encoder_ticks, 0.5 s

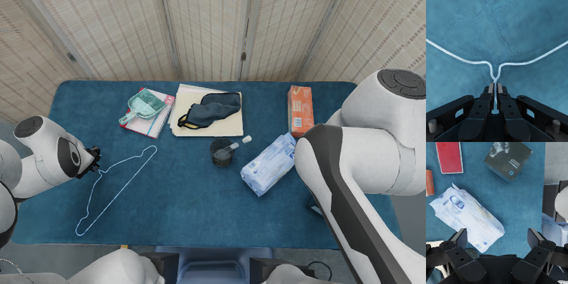R joints -1 -40 0 -154 0 111 45, 322 -256 292, -4 1 -100, -100 3 4, 85. L joints 37 5 -7 -153 1 159 107, 361 461 61, 1 0 -100, -85 53 0, 4. Camera 119 -10 873, 41 3 -91, 5 -100 -2
2036,1589,2043,295,2048,3316,2563,85,2473,2105,1971,304,2063,3854,3261,4

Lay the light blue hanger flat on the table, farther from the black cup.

2036,1589,2043,295,2048,3316,2563,85,2490,2225,2002,392,2088,3882,3289,0
